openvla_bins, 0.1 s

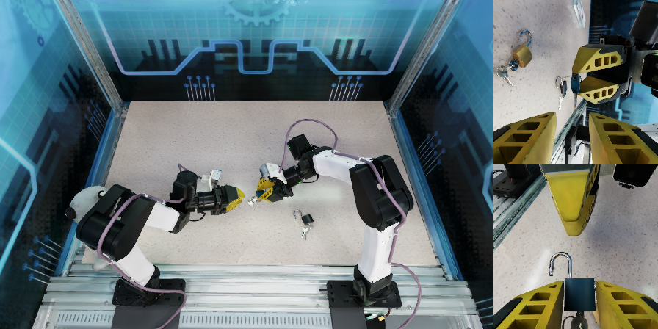R 49 90 953, -83 47 30, -24 -79 56, 24. L -21 106 929, 94 -5 35, 27 -56 -79, 26. Camera 938, -1 -55 -83

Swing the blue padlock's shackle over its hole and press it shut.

128 128 128 128 128 128 0 128 128 128 128 128 128 70
